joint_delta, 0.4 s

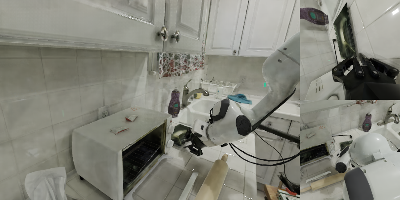R joints -33 6 11 -139 -128 162 52, 528 -218 26, 57 -49 -66, -49 44 -75, 20. Camera 484 503 471, 31 -90 -29, -94 -34 4

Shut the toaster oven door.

R498344502406821558274490
